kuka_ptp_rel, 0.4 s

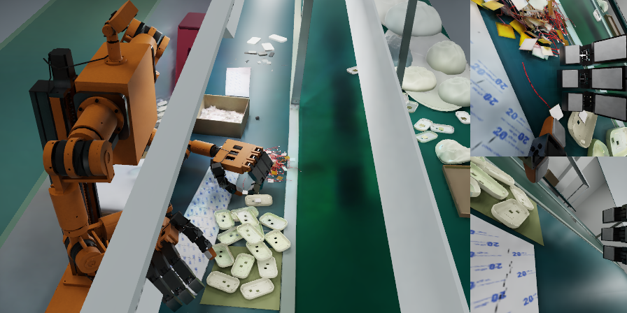R joints 94 -89 -130 -84 -110 117 122, 330 -432 100, 79 -1 -61, 29 89 35, 114, tips -129 -30 147, -226 -162 111, -204 -195 108, -177 -221 95. L joints -60 -108 -67 98 -134 -21 -3, 416 53 10, 7 11 -99, 93 35 11, 23, tips -131 67 123, -124 96 120, -95 117 120, -72 143 110. Camera 548 -1558 1271, -9 82 -56, 99 11 0

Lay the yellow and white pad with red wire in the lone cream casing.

L: PTP_REL {A1 -0.09, A2 1.06, A3 -0.14, A4 0.89, A5 -0.11, A6 0.60, A7 -1.07}
L: GRIP(22.5)
L: SET_thumb({thumb_x -3.9, thumb_y 0.3, thumb_z -1.4})
